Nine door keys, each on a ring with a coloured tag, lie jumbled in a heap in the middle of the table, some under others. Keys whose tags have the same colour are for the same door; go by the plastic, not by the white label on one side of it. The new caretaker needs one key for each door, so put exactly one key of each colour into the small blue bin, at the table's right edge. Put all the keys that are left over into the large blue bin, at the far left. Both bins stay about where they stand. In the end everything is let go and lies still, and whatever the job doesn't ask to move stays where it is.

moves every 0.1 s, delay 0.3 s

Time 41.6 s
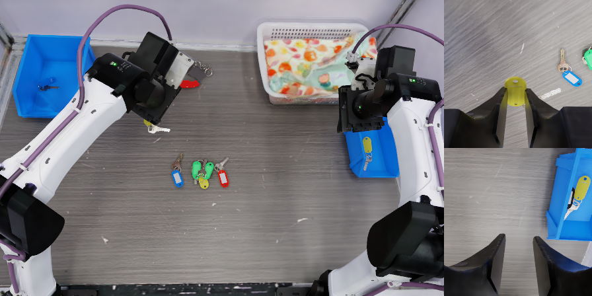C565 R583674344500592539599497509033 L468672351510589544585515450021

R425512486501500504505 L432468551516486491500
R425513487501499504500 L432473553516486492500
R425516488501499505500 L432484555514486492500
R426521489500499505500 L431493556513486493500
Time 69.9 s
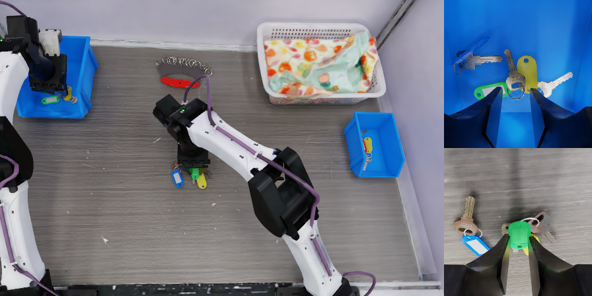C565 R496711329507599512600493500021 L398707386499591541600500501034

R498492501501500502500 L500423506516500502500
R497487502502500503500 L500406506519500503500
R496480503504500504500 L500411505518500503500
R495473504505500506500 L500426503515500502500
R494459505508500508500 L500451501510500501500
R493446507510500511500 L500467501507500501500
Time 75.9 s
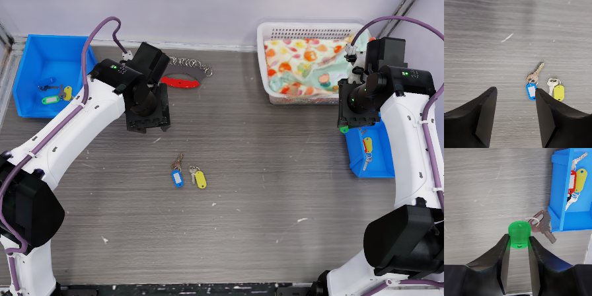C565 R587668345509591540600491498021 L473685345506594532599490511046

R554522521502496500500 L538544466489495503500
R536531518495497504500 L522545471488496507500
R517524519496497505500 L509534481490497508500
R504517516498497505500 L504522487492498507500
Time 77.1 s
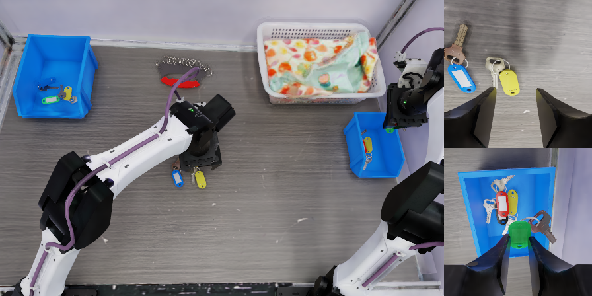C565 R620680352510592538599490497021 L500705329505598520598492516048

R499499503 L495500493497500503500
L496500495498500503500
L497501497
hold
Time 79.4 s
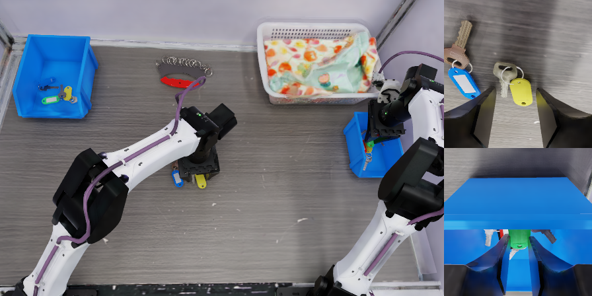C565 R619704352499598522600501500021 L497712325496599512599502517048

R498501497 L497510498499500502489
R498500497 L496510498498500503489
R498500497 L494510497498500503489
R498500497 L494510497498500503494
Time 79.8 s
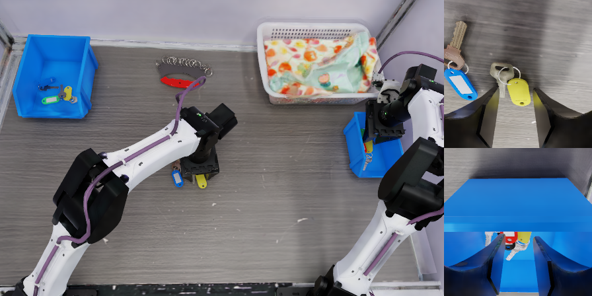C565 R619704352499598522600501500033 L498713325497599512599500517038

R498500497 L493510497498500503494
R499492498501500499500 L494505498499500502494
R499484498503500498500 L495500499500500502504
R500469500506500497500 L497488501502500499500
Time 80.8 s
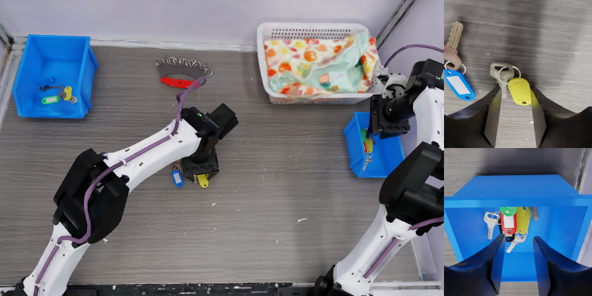C565 R619692354503595531600497499033 L499712325498599513599500517035

R500486498503500498500 L500446503510500491500
R499488499 L499461501507500494500
R499488499 L498472500505500496500
R500488498 L498477500504500497500
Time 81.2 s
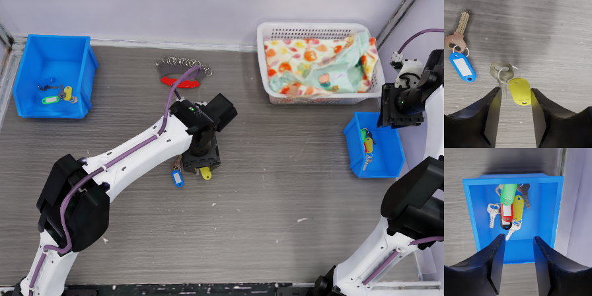C565 R619683354506592538600493499033 L500699327506597521598490517035

R501488498 L498477500504500497500
R500489498 L498477500504500497500
R500491499 L498477500504500497500
R500496499 L498478500504500497500
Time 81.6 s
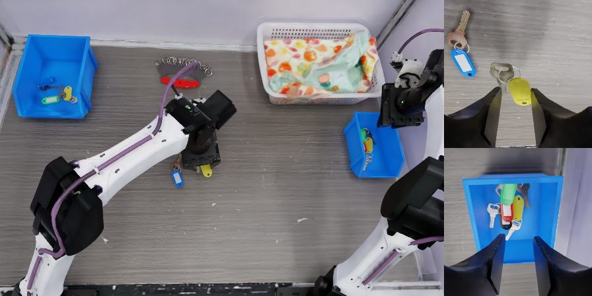C565 R619683354507592538600493499033 L500697327507597522598489516035

L498481500503500497500
R501504500 L498489499
R501503500 L498499499
R501502501 L498506499
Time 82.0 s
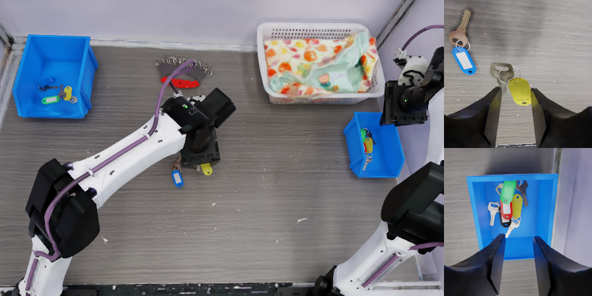C565 R619679353508591540600492499033 L500692328510596526598486516035

R501502501 L499507499
R501502501 L500505500
R502502501 L500505500
R502502501 L500505500
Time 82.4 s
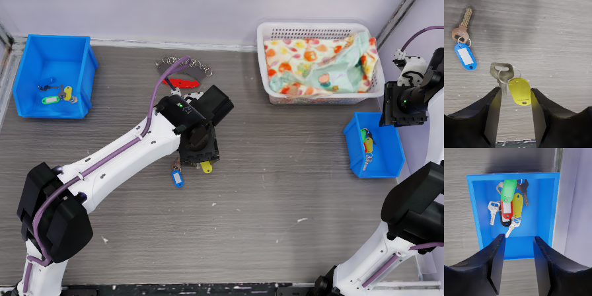C565 R619680353508591540600492499033 L500690327511596527598485516035

R501502501 L500505500
R501502501 L500505500
R501502501 L500505500
R501502500 L501505500
R500502500 L501505500
R500502500 L501503500
hold
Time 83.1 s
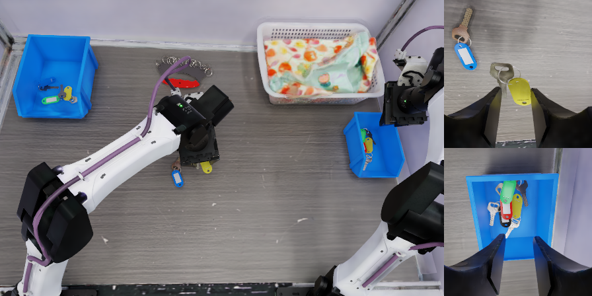C565 R619680353508591540600492499033 L500690327510596526598485516035

L501498500
L501498500
L501498500
L501498500
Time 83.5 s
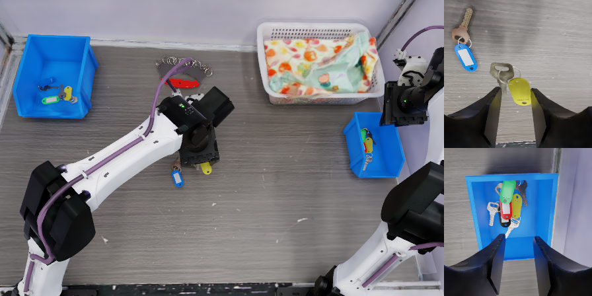C565 R619680353508591540600492499033 L500692327509596525598486516035

L500498500
L500498500
L500498500
L501498500
L501498500
R491495496498500501500 L489492506502502501500
R482490491496500502500 L476487511503504503500
R464481488496500502500 L457476521506506505500
R448471487497499502500 L439464530509506506500
R431469486499499502500 L429454536511506506500
R421468483501499501500 L426449537513506506500
R417475478501499502500 L428452536513507506500
R417483477500500502500 L430456536513507506500
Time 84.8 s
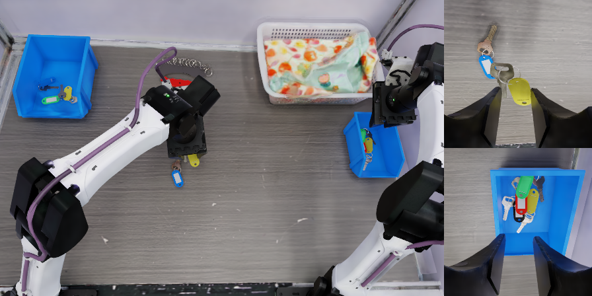C565 R609679352506593536600493503033 L490688333507596527599489512035

R419492478499501503500 L431459539513507506500
R420497479498501502500 L431458542515507506500
R421501480499501502500 L431459543516507505500
R422502481500502502500 L431460543517508505500
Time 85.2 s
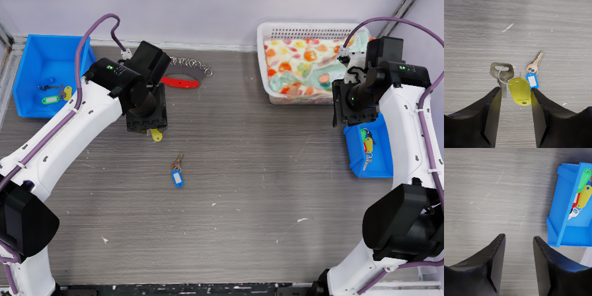C565 R579675348501594535599495512033 L465677346503593536599493509035

R423503481500502503505 L433462546518508504500
R424503484501502503505 L434463550520508504500
R424506485501501503500 L435468552520508504500
R424512485499501502500 L434476553519508504500
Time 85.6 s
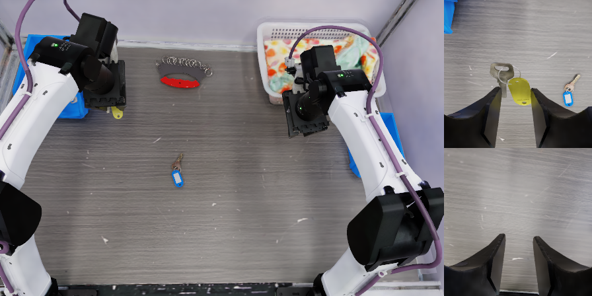C565 R551679341498596529598496519034 L441671357498590543600498507036

R423518486497501502500 L434483556519508505500
R423519488497501501500 L433489559518508505500
R422514491499501502500 L435501555516507505500
R421510492500500503500 L436509551515506505500
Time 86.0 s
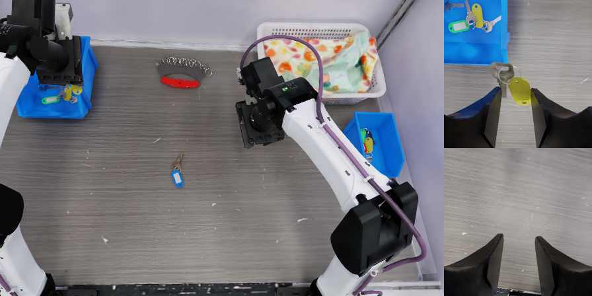C565 R526684335494596527597498526037 L419665369496583555600501505036

R424515490500500503500 L453521539506505502500
R427522487498499502500 L469529531499503500500
R447526487496500498500 L486524527499503499500
R462525490495501495500 L496519517499503499500
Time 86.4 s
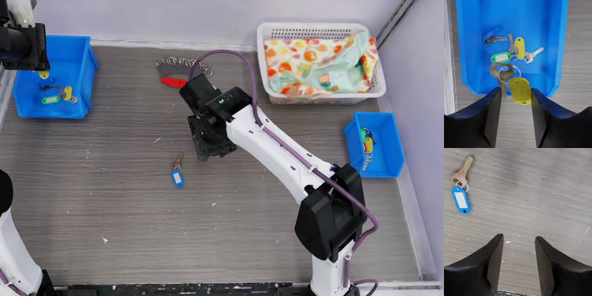C565 R500691331491596525595501532037 L397670380494580560600504504036

R481518494495502494500 L502507509501503499500
R491511497496503494500 L502494509504503500500
R498505499497503495500 L502490510505503500500
R499501500499503496500 L502490510505502500500
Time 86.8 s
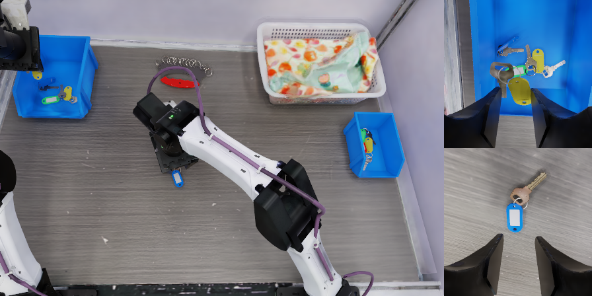C565 R483702327492598519593500537037 L392680385495583556600504504036

R502498500500503497500 L501491509505502500500
R503496500500503498500 L502493508504502500500
R503494500 L501494508503502500500
R503494500 L501494507503501500500
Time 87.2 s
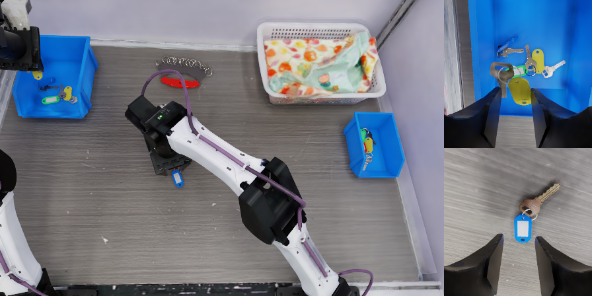C565 R481705328495598517593499536037 L393679385495582557600504504036

R503494499 L500497506
R503494499 L500503501
R502495500 L500504500
R501496500 L500503500
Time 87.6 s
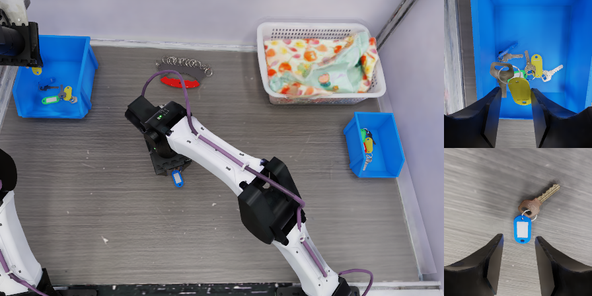C565 R482705328495598517594498535037 L393677387496580560600504502036

R501498500 L500503500
L500503500
L500503500
L500503500
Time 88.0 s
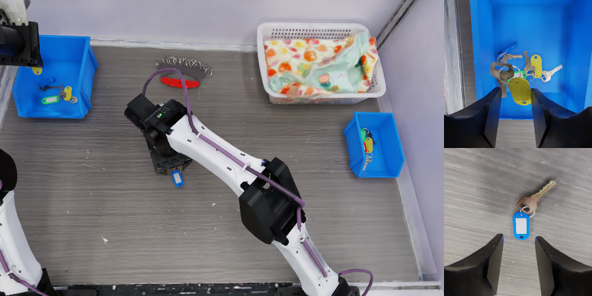C565 R482703328496598518594498534037 L393677387496580560600503502036

L500503500
L500503500
L500503499
L500503499
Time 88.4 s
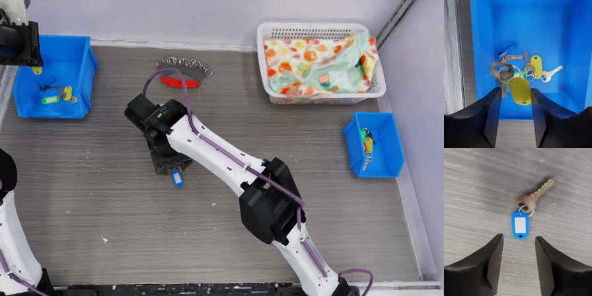C565 R482703328497598518594497533037 L393677387496580560600504502036

L500502499
hold
hold
hold
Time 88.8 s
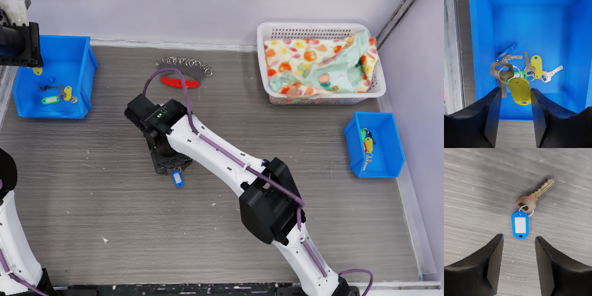C565 R482703328497598518594497533037 L393677387496580559600503502036

R500509498499499498500 L501511500498500500500
R501517496497500497500 L502522500496501499500
R502522495496500496500 L503539501492501499500
R503524495496500495500 L504550501490501498500
R503519496497500496500 L504553500489501498500
R502515497497500497500 L504549499490501498500
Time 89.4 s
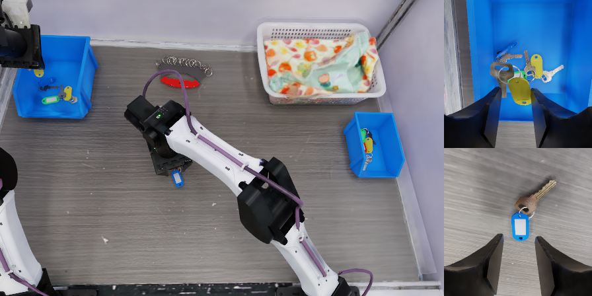C565 R482706327498599516594496534037 L393681387496582558600503502036

R502511498498500498500 L504537498492501499500
R502509498 L503528498494501499500
R502509498 L503518499496501499500
R502510498 L503512500
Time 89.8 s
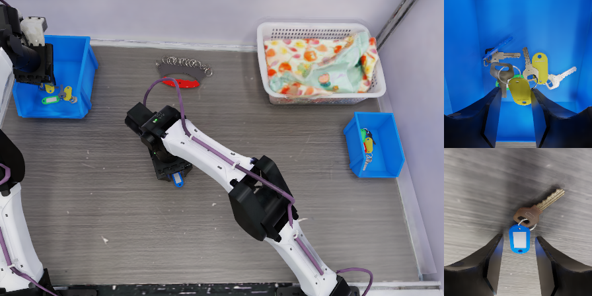C565 R483711326502599513594494534037 L393701386499589545600501502036

R502510498 L502504501
R502510498 L502499502
R502510498498500498494 L502498501500501500514
R502510498498500498494 L503498500500501500512
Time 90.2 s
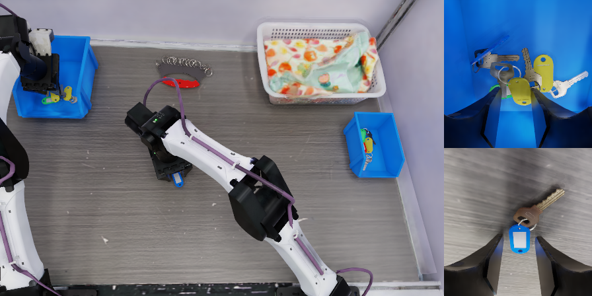C565 R483711326502599513594494534037 L394707385499591542600500502036

R502509498498500498489 L502498500499501500509
R504509499498500498489 L502498500
R504509499498500497489 L502498500
R506508499499500497489 L502496499
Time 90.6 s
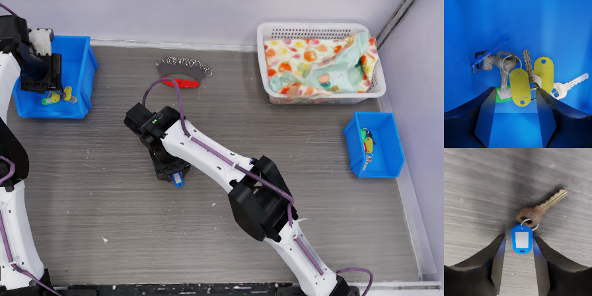C565 R482711326501599513594495534030 L394707386499591542600500502047

R506508498498500496489 L502494498
R506508498498500496489 L501495499
R506508498498500496494 L500497498
R507508498498500496494 L500497499
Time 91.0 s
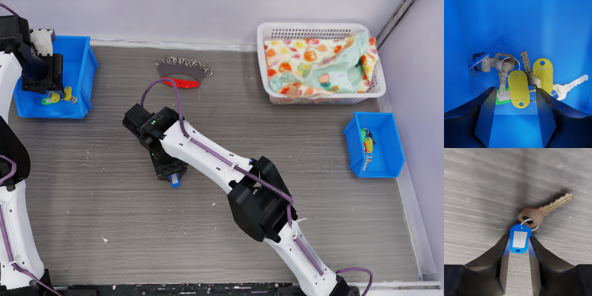C565 R481712326500599513594495535022 L394707386499591542600500501047

R506503499499500497494 L499489501503500500500
R505498500500500498504 L499479502505500501500
R503486502502500501500 L499460504509500501500
R501475503504501503500 L498441505513500502500
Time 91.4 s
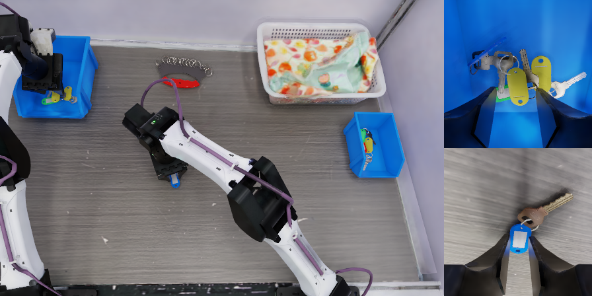C565 R481712326500599513594495535022 L394707386500591541600500501047

R500461505506501505500 L498420507518500503500
R499448506508501508500 L498407507521500503500
R498436507510501510500 L499410496520500503515
R497426507512501512500 L500419486519500503515
R496426507512501512500 L500442479513499502519
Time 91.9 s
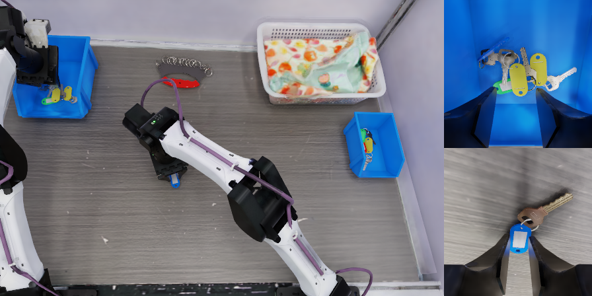C565 R481711326500599513594495535022 L394696387498588548600502501047

R498434505510500511500 L498457481510499502509
R499450503508500508500 L497472492509499501506
R500461502506500506500 L496487498506499501500
R501466502505500506500 L496493501505499500500
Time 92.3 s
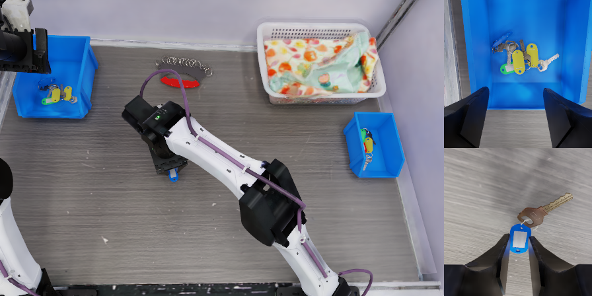C565 R481701327494598519594499534022 L395675382497581559600504501067

R501466502505501506500 L497491503505499501500
R501466502505500506500 L497490503505499501500
R498463503505500506500 L497490503505500501500
R498465503505500506500 L496489502505499500500
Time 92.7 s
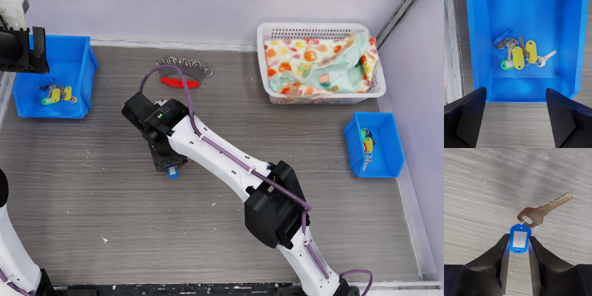C565 R481699327493598521594499534022 L395672380497580560600504501069

R499471503504500505500 L497489502504500500500
R499480502503500504500 L498490502503500500500
R499489502 L498494501
R499497502 L498498500
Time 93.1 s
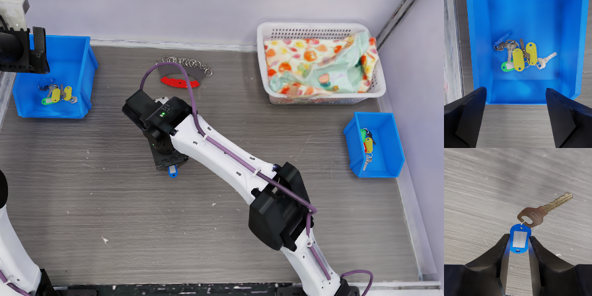C565 R481693327490597523594501534022 L395671380496578562600504500069

R499502501 L498499500
R500504501
R500506500
R501507500
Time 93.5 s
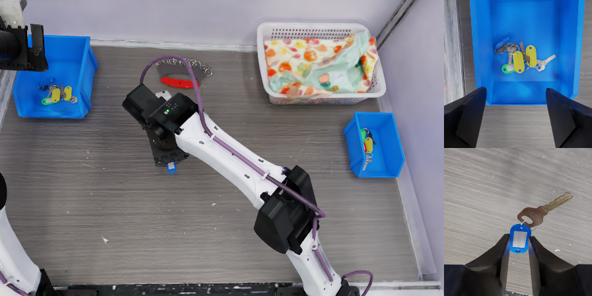C565 R480689327487596526594503534022 L395670381496577564600504501069

R500506500
R500506500
R500506499
R500506499
R500506499 L500502499
R500506499 L500503499
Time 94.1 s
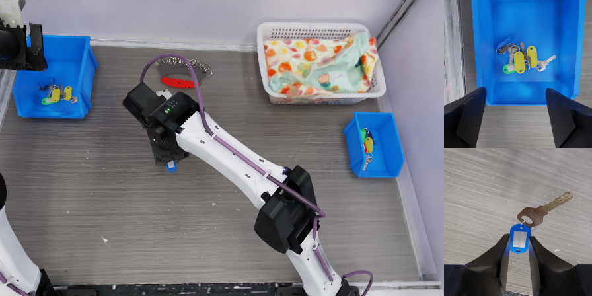C565 R481688328487596526594503534022 L395669381496577564600504501069

R500506499 L500503499
R512501502501500499500 L500503499
R524495505502500498500 L500503499
R549484508504502497500 L500503499
R566462512508503499500 L500503499
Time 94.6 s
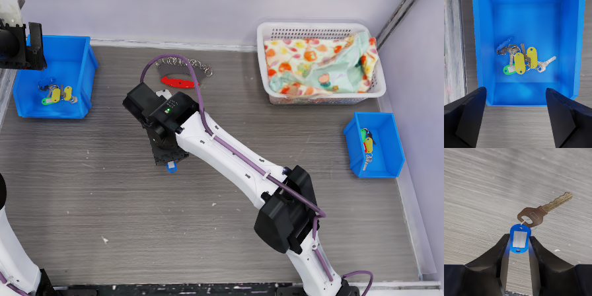C565 R481689328488596526594503534022 L395669381496576564600504501069

R577444514511503501500 L500503499
R579438516514503502500 L500503500
R578447515513502500500 L500503500
R579460511511501498500 L500503500
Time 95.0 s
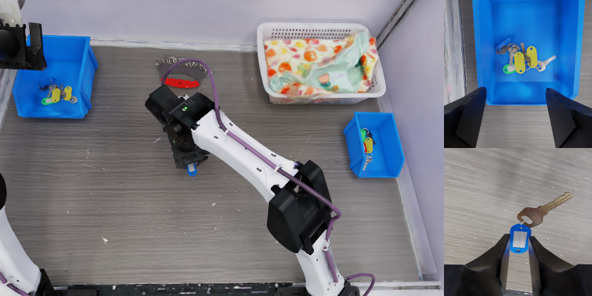C565 R496691328495598522595498531022 L395669381496577564600504501069

R579469511509501496500 L500503500
R580471510509501496500 L500502500
R580471511510501497500 L500502500
R580472510510500497500 L500502500
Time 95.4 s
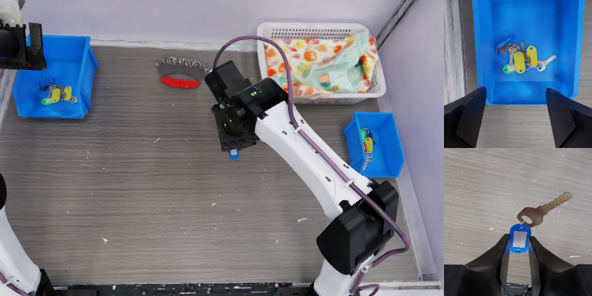C565 R521676333495595531597497524022 L395669381496577564600504501069

R579476511511500498500 L500502500
R578479512511499498500 L500502500
R577484512511499497500 L500502500
R577485514511498497500 L500502500
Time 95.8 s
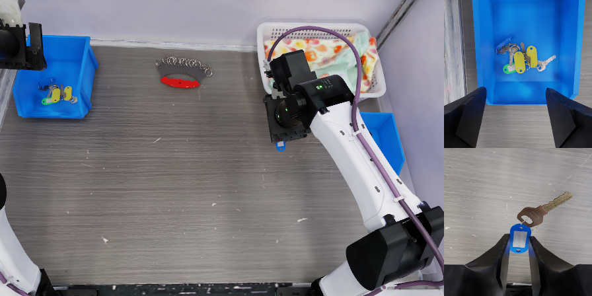C565 R552669337502593537598492515022 L395669381496577564600504501069

R576487514511498497500 L500502500
R576488514511499497500 L500502500
R577489515511499496500 L500502500
R577490518512500496500 L500502500
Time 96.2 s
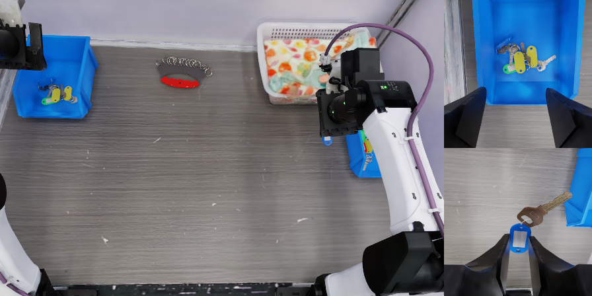C565 R579668340506591542599489508022 L395669381496577564600504501069

R574503520509500497500 L500502500
R571515522506501498500 L500502500
R548536520497500503500
R528550518490499506500
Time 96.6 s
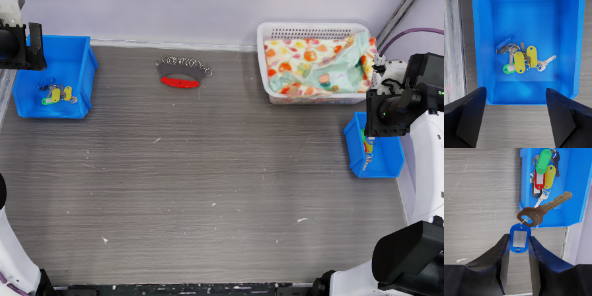C565 R606668340512588546599487500022 L395669381496577564600504501069

R509554517489497508500
R500552513489497508500
R496544507491497507500
R495537506493497505500
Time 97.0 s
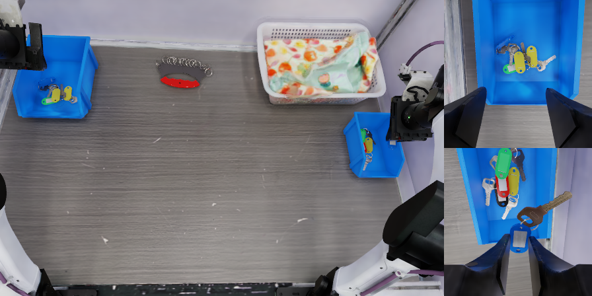C565 R620682343510592537600491496022 L395669381496577564600504501069

R495527505495497504500
R495519505497498503500
R497511505499498502500
R497505506
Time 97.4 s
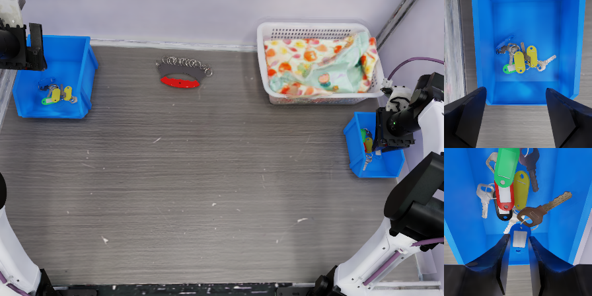C565 R619699343502597524600498498022 L395670381496577564600504501069

R497500507
R497498508502498501500
R497498507502498501500
R497498507
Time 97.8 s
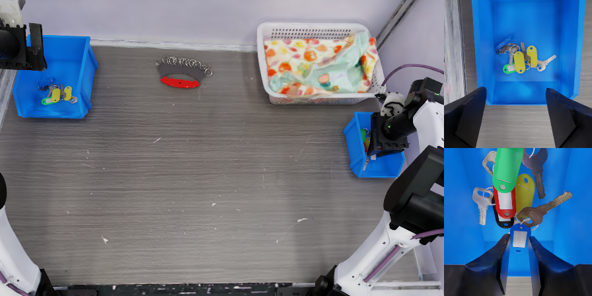C565 R619704342500598519600501498022 L395670381496577564600504501069

R497497507502498501514
R496496507503498501512
R497496506502498500510
R498498504
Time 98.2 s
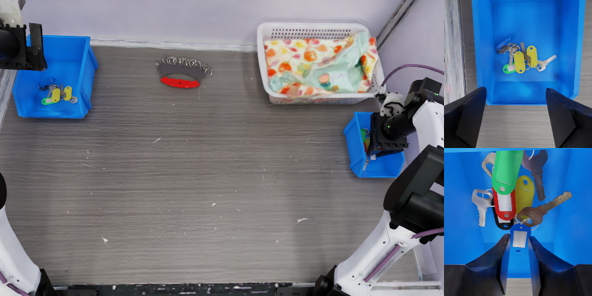C565 R619705343500598519600501498023 L395670381496577564600504501069

R499498503
R499498502
R500491502503500499500
R500482502505500498500
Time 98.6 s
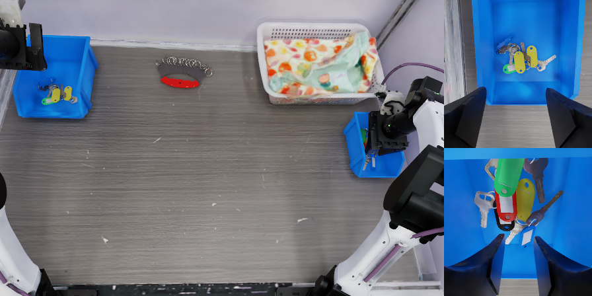C565 R619704344499598521600501499033 L395670381496577564600504501069

R502465503509500496500
R503448505513500493500
R503431504517500491500
R503422503519500490500
R501426491518500491525
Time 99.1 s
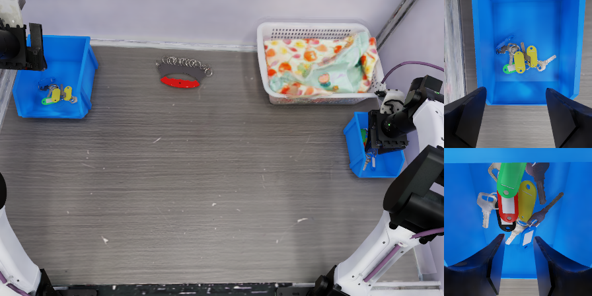C565 R619702344499597523600501500033 L395670381496577564600504501069

R500436481516500492525
R499453476511501494529
R499468476508501496513
R502485483504502498508
